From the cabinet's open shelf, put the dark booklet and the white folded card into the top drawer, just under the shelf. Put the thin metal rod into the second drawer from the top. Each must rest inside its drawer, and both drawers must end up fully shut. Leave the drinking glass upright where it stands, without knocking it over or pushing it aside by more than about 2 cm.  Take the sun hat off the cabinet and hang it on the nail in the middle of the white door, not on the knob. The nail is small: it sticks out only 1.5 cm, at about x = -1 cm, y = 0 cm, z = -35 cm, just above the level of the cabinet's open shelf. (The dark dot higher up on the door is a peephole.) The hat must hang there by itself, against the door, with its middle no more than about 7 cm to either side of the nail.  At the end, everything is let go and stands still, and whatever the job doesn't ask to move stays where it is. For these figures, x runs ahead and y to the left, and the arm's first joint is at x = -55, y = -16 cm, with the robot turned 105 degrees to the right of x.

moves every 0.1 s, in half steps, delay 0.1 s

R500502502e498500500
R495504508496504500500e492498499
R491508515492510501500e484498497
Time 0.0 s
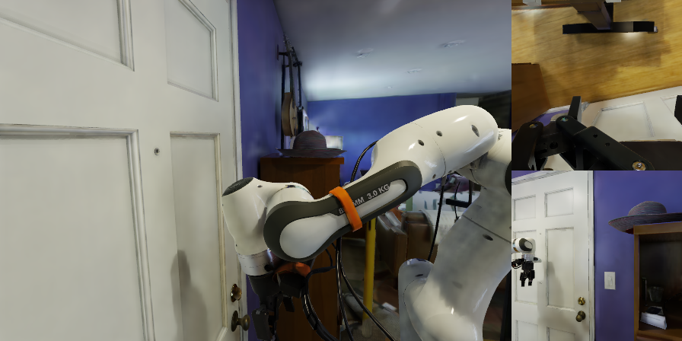C508 R514609374526596507455519413088e612514361

R484514527486516501500e474496496
R477522536480522502500e462494497
R470528550474528504500e450492500
R465530561469534507500e440490503
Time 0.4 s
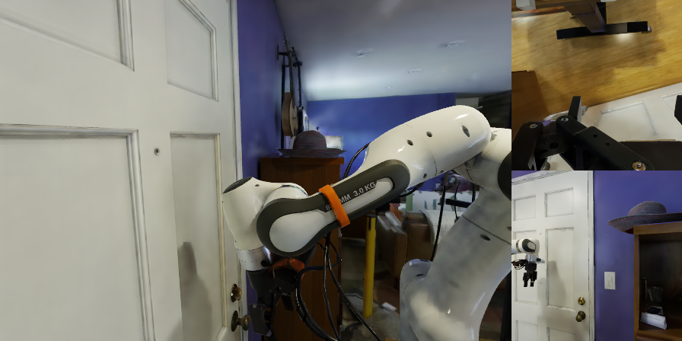C508 R512611379526597498446513417088e608514360

R460532575465540509500e433490510
R456532591463544513500e428490518
R455532607462550517500e423490528
R455530625464554523500e422492540
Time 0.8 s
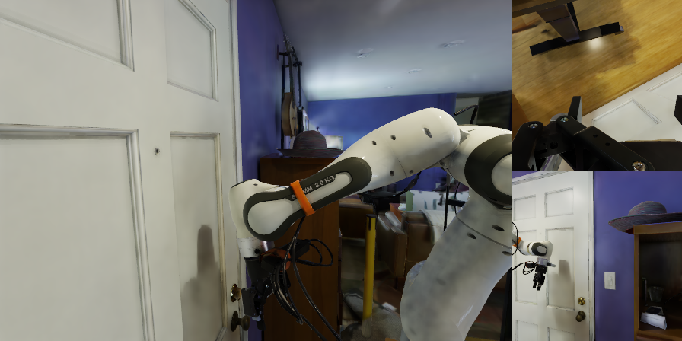C508 R508616393518596477428497431088e600513362

R460526643464560527500e425492552
R466524662465564531500e430494564
R478522683469568534500e437496577
R495522704473572538500e446498590
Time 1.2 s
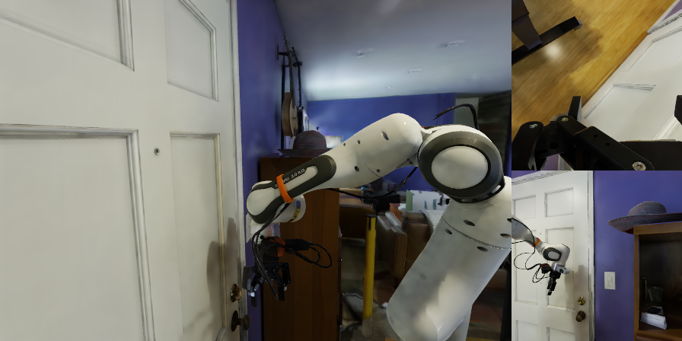C508 R506621416493591460411476461088e591512368

R517522720477576540500e460502599
R542522734482580543500e475504604
R572522743486584541500e491508608
R604522744492586542500e509510607
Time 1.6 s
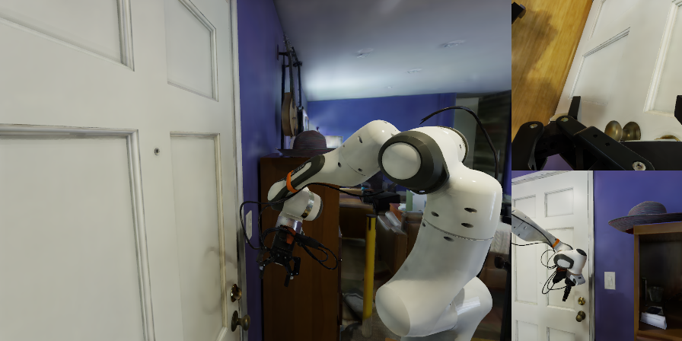C508 R514625450458583462410456503088e587512380

R634522740497588540500e525512605
R667524731501588538500e542516598
R621518661502562526500e532512571
R640520650504562522500e539514565
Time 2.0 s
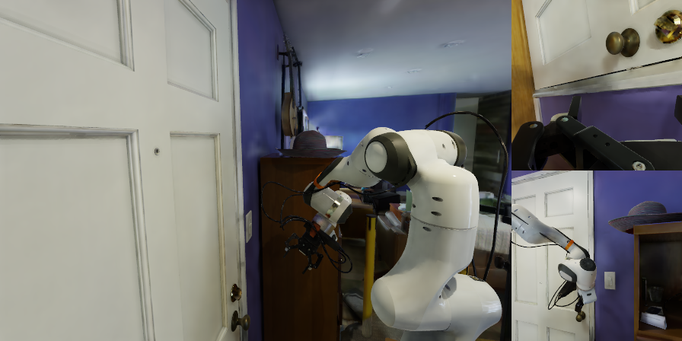C508 R535629479434573483427443537088e590513391

R662522646508566521500e549516558
R708524652510576521500e568518556
R667518613509558517500e558516545
R696520607510562519500e571518542
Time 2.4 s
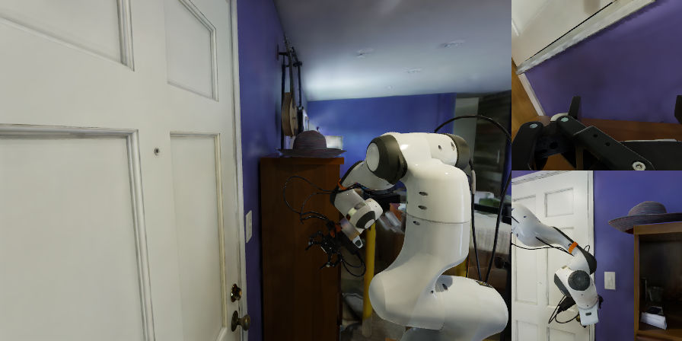C508 R562633499426566511450435558088e598515399

R715524596511568517500e579520537
R732528584511570515500e584522531
R735532564511570513500e586524523
R721530547511564511500e583524517
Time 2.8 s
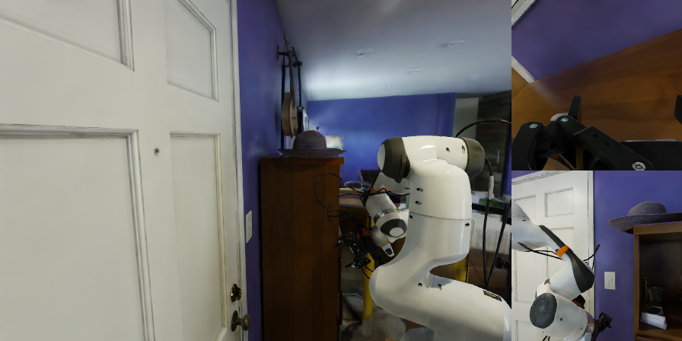C508 R592636509430561536475431567088e607517402

R698528531509558509500e575522510
R671524520509548507500e566520506
R639520514508540505500e554518503
R605514511506530504500e542514502
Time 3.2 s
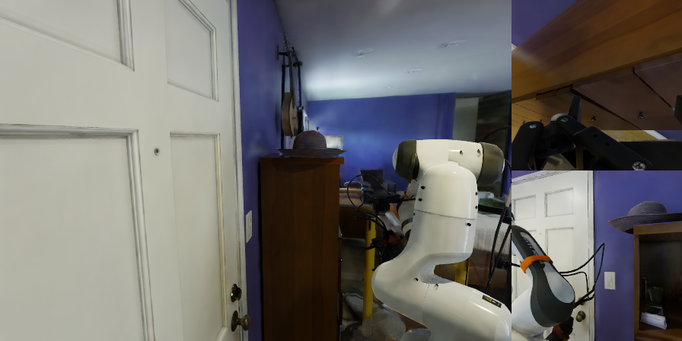C508 R626642510443556560500427569088e617520402

R569508512504522502500e530512503
R539504515504512500500e518508504
R519500518504506498500
R508498519
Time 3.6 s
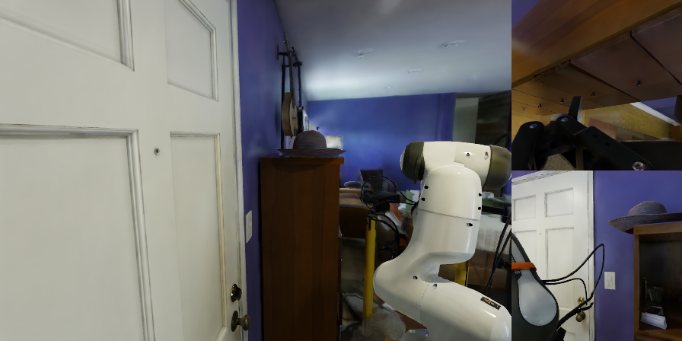C508 R634643509447555564507427568088e621521402

R506496519
R506498519
R507498517
R507498515
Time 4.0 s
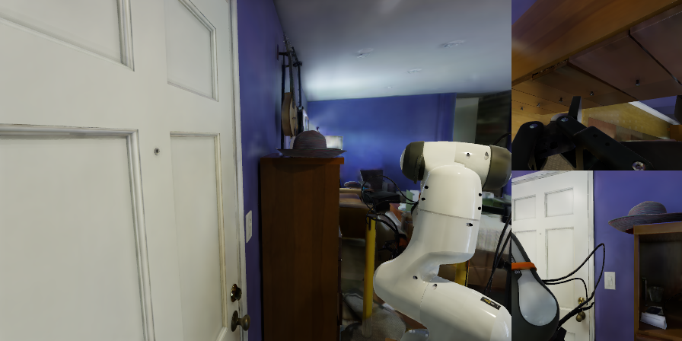C508 R634643510447555565507427567088e621521402

R505500508
R504502504
R502502502
hold
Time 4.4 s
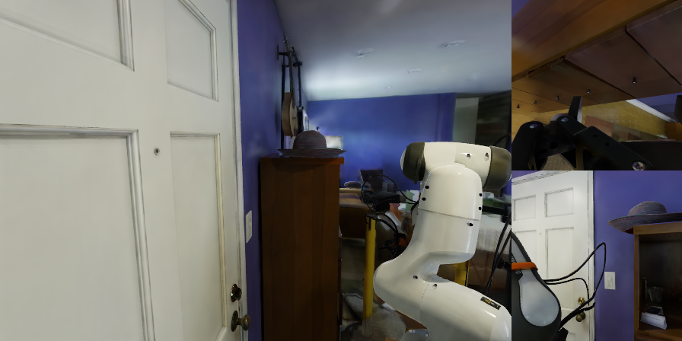C508 R635643512448554566507426567088e622521403

hold
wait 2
R491518539500500502492
R481536579502502504492
R472556614503502506487
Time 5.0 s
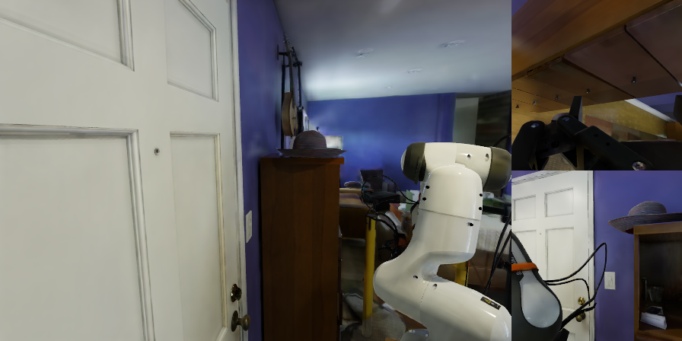C508 R634644515448554566508426566080e624524406

R469570634503500506493
R470580642503500508487
R476580646503500508493
R481580649505502508487
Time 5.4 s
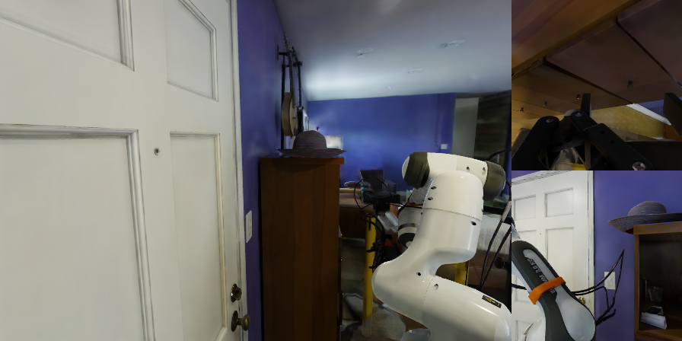C508 R628653533446552567509425566065e630533417

R483578649505504508492
R483576651503504508486
R481574651503504506493
R481572653503504508487
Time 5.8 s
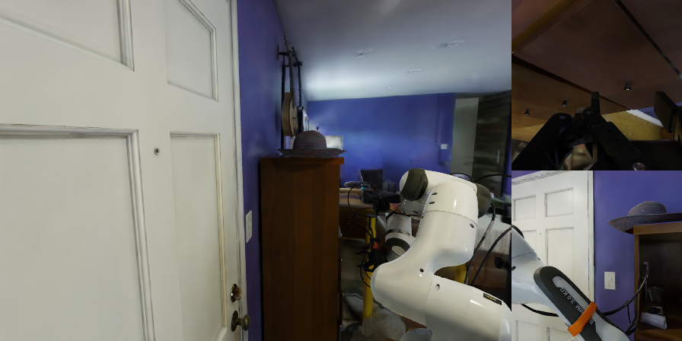C508 R625662550445549568512424564053e635547428

R479574651501504508493
R483566629499502506489
R485558605500502504494
R487546581498500502495
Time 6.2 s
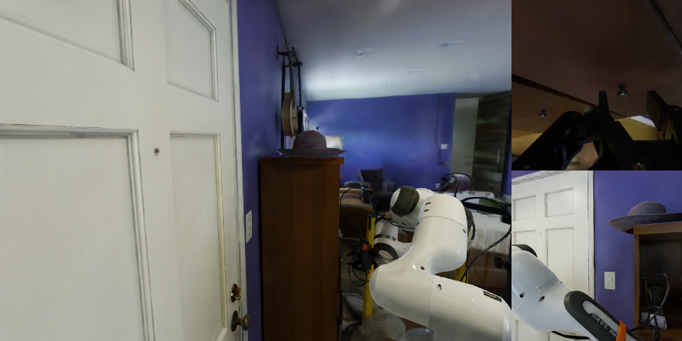C508 R619672571445545570516423561039e634565440

R488536565
R487530555
R484526551
R487520537
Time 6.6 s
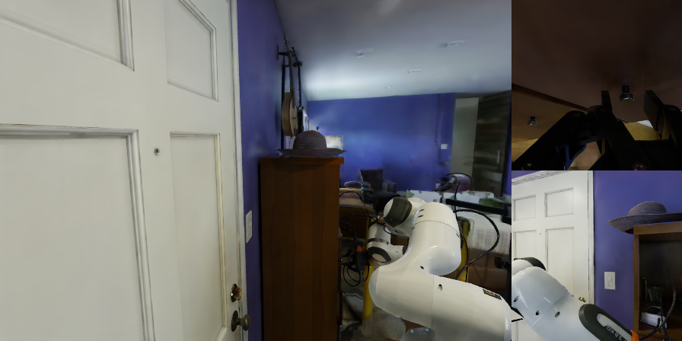C508 R616676578444544571517422561037e632574445

R494514526
R501508514
R505502508
R505502506496498498463
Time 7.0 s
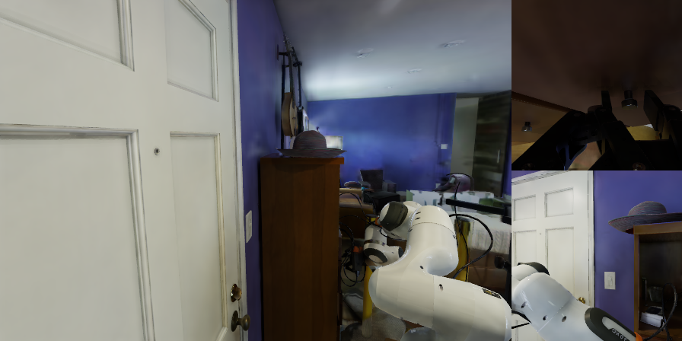C508 R615678581445544571517422561037e630577447

R502500504496498498463
R498500504496498500466
R496502502496500500476
R496502500498500500485
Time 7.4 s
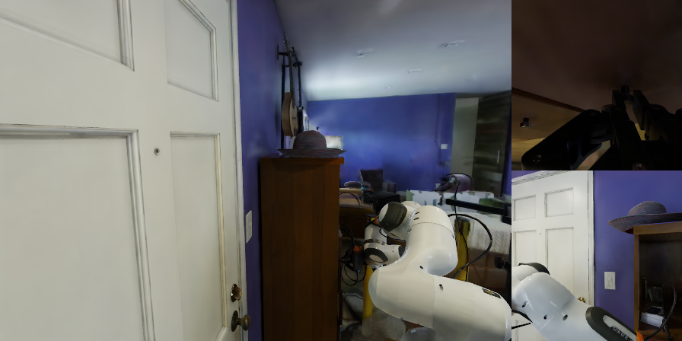C508 R616678581445545570516423562016e630578447

R496502500498500500485
R496502500498500500485
R496502500
R496502500
R496502500
R496502500
R496502500
R496502500
R496502500
R496502500
R496502500
R496502500
R496502500
R496502500
R512502495
R531502491
R566502483
R601502474
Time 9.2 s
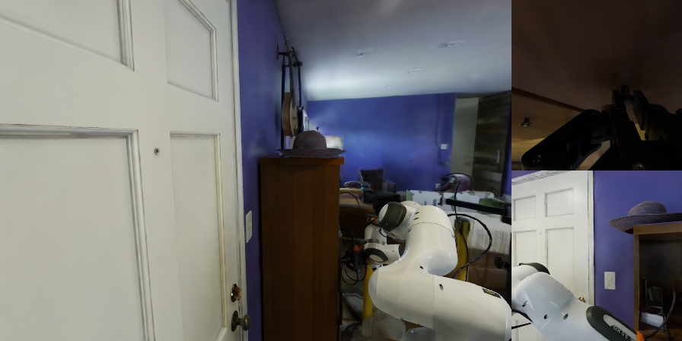C508 R617678581444545570516423562016e631578447

R631502467
R652502463
R660502459
R656502461
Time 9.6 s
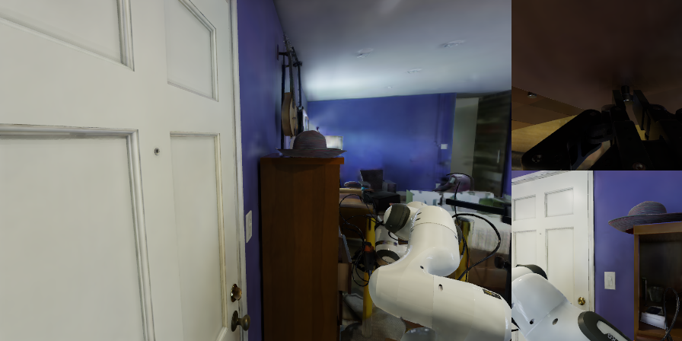C508 R634678577444546569515424563016e635579444

R648502462
R642502464
R637502465
R637502465
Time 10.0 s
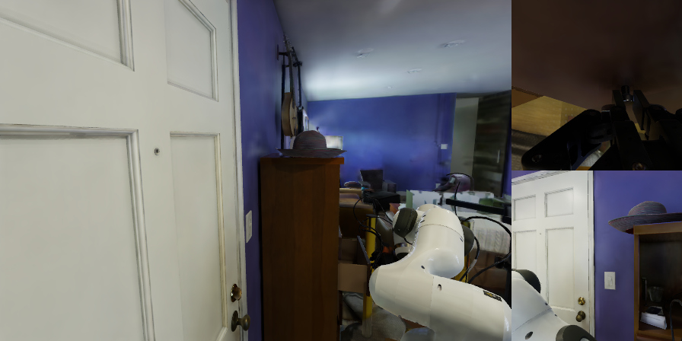C508 R654678572445547569515424563016e641582441

R629502467
R621502470
R596502476
R576502480
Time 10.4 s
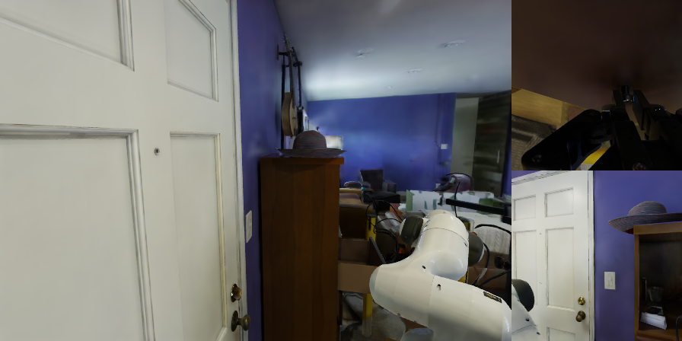C508 R670678568445547569515424563016e645587439

R549502486
R531500491
R521500494
R516502495
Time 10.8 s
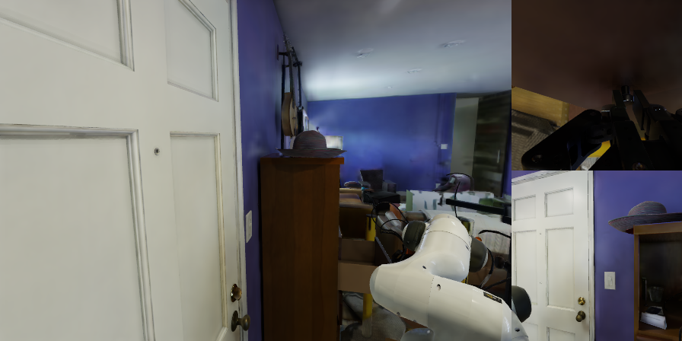C508 R674678567445547569515424563016e646590438

R516500495
R516500495
R516500495
R516500495
R508500497504500502520
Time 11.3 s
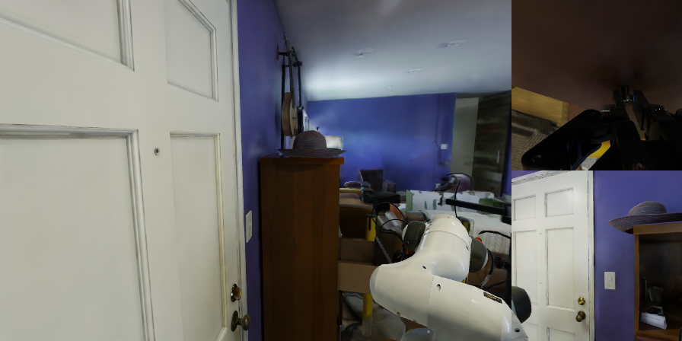C508 R674678567445547569515424564016e646591438

R498498498504500502520
R510462473504500502520
R523426446504502502511
R531392420
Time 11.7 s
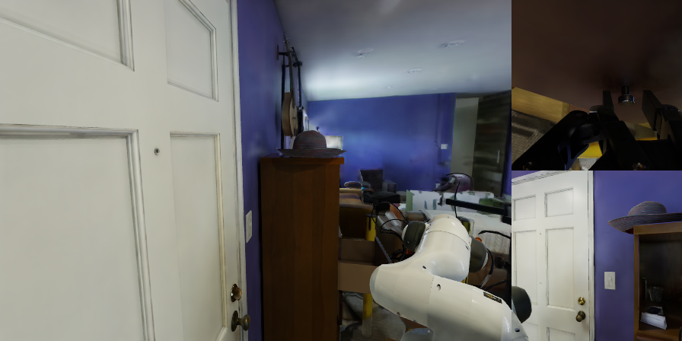C508 R675677567445547569515424563036e647587437

R535366399
R501354390499502510500
R463354389495502516500
R412368402490504521506
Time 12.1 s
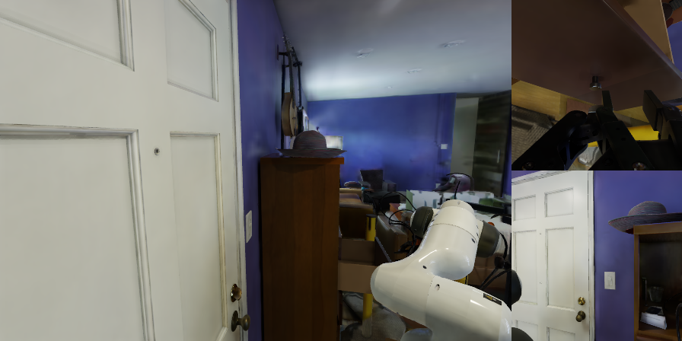C508 R681659558446547570517425564036e649572432

R379378415484508527506
R357384432477508530507
R353386439475508532500
R357388454471504532500
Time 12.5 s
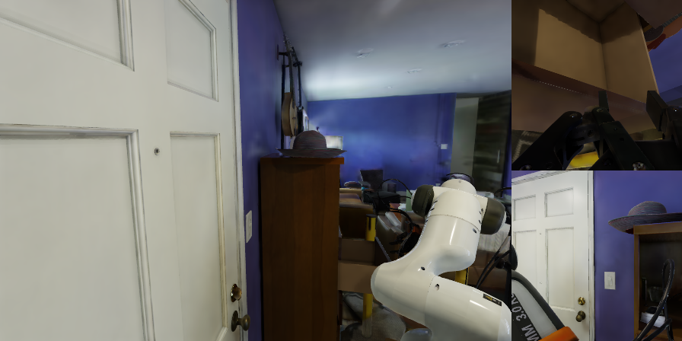C508 R665644553441545567528434570044e643554427

R361392464471500532500
R361398478471494534500
R361406486469488536500
R366410497469484537500
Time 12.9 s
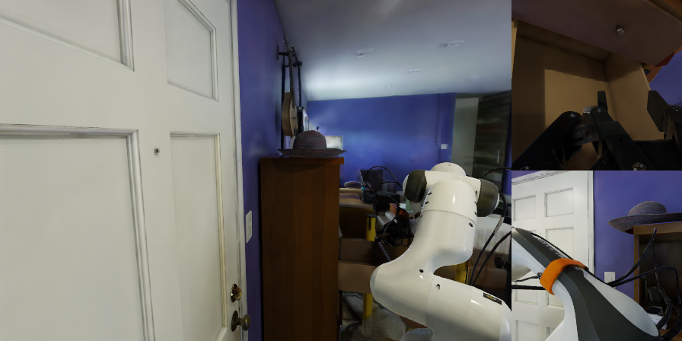C508 R646629554433545559537450579044e636543425

R371412505469482537500
R376410516469480539500
R382408524471478540500
R383410530471478540500
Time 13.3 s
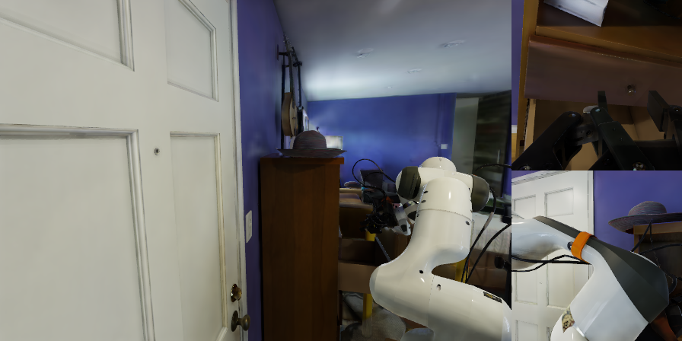C508 R626615556421541546536471589044e631542427

R385414534473478540500
R385420536473478540500
R385424536473476538500
R383426536475476538500
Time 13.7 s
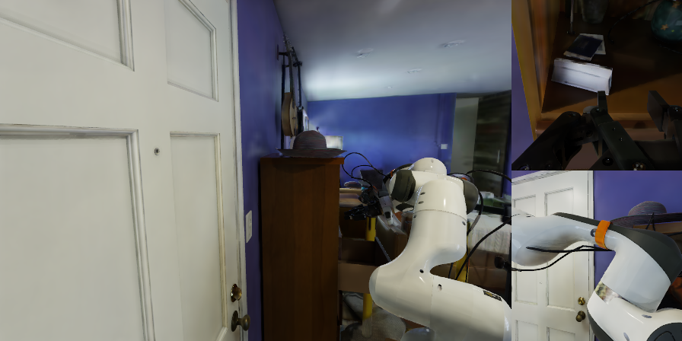C508 R607603562411532532531492595044e629547433

R381428534477476536500
R377436530479476534500
R375442526481476533500
R372452519486476529500
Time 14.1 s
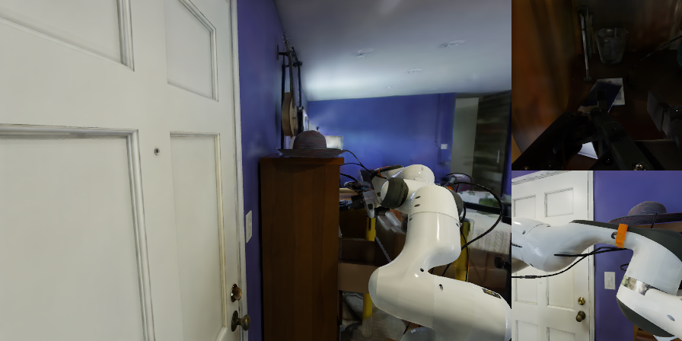C508 R587595567404523518520509598044e625555440

R368462515488476527500
R375468509492478525500
R381470508492478523500
R407470504494482520500
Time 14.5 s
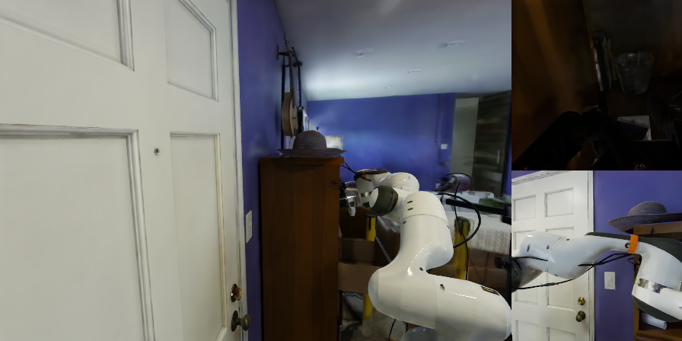C508 R565593568401516506508518598044e619563447

R431470504496486518500
R462472501501490516500
R482472500501494514500
R498474498503496512500
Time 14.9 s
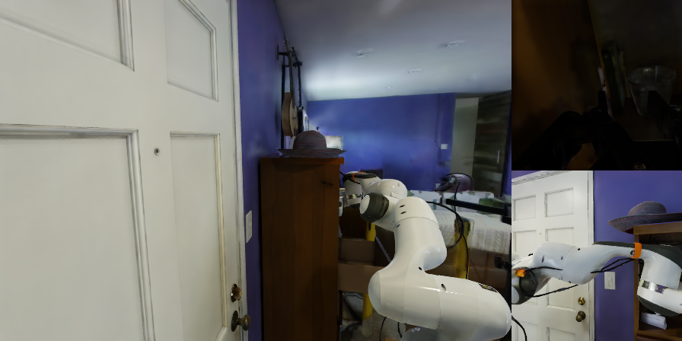C508 R553593569401512500503521598044e614569451

R508472497503496510500
R510472495503496510500
R510474495503498510500
R508476495503498510500
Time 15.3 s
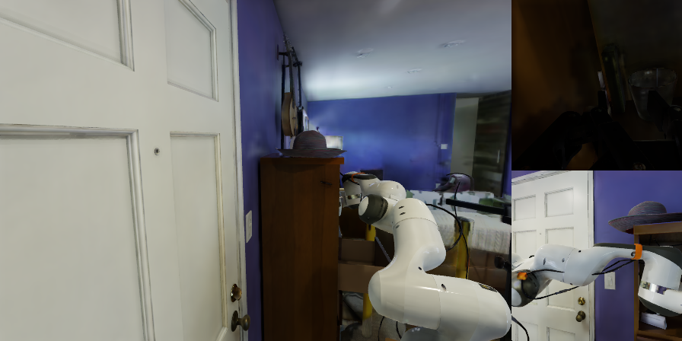C508 R553592570401511500502521598044e613570451

R508476495503498510500
R508478495503498508500
R510484497503498508500
R508490499
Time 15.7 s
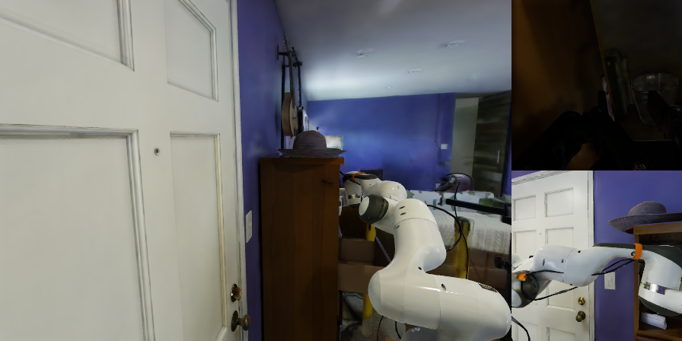C508 R554590569400509499501520598044e614571451

R502494500
hold
R496500502
R496500500
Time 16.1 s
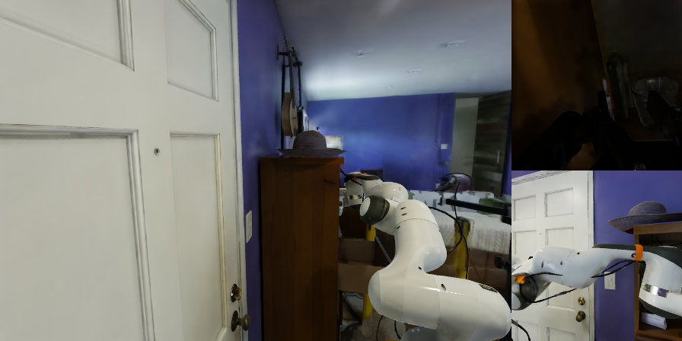C508 R555589569400507499500520598044e614572451

hold
hold
hold
hold
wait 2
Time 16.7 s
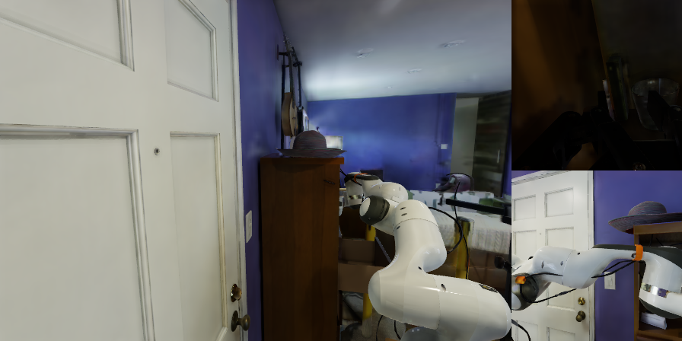C508 R554589569400506498500520598044e614572451

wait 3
R482504498498498498500
R464504499
R448506498498494498500
R440508499498494498500
R444508501
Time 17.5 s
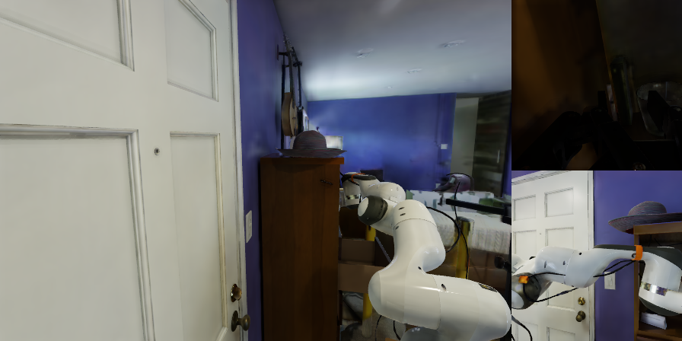C508 R548589568400506495497519598044e612572452

R453510506498498498500
R465510509
R473508512498500498500
R477508514e481526510
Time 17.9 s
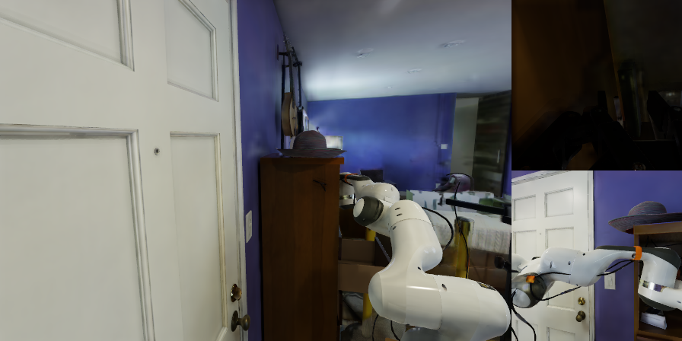C508 R541589566400506492494519598044e608573453

R479508514
R485508511496502498481
R491506507496502496481
R495504508496502496460
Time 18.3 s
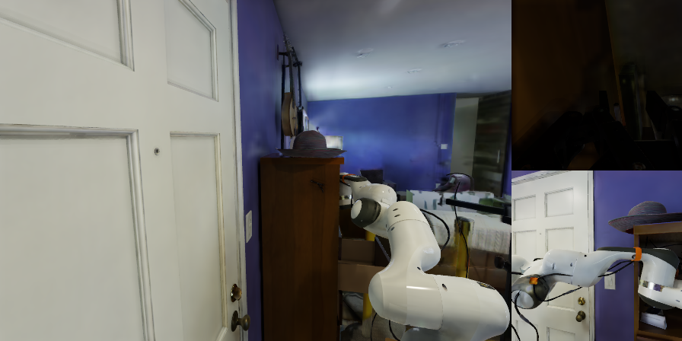C508 R539589567401506492493518598031e607574453

R495504508496502496470
R495506508496502496479
R495506508494502496489
R495506508494502496494
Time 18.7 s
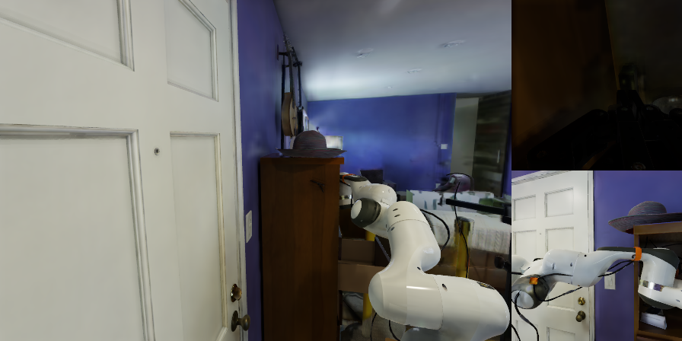C508 R539589567401506492493518598006e607574453

R495506508496502496494
R496508506496502496494
R494506505
R494506503
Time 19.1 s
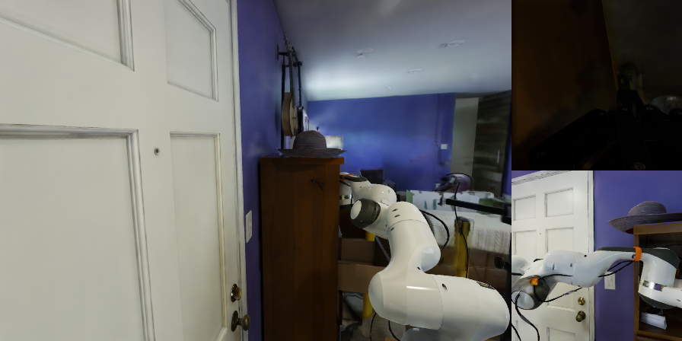C508 R539589567401507492494520598006e607575454

R494506501
R492506499
R492506499
R492506499
R492506499
R492506499
R492506499
R492506497
R492506497
R492506497
R506488499502500498494
R520470500502502498494
R550456504502506498495
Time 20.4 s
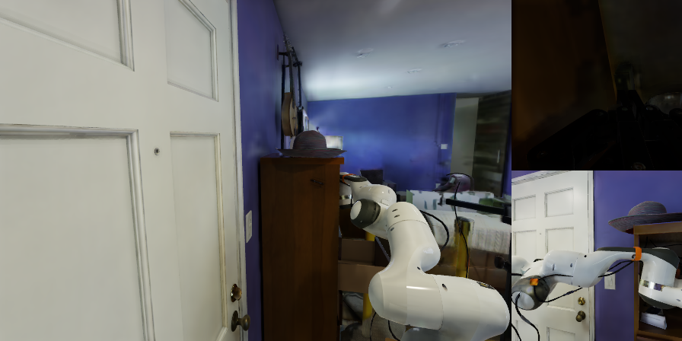C508 R539589568400507493495520598006e607574453

R580442509504510496494
R613430514504516496495
R641422514504518498495
R668428510504522498495
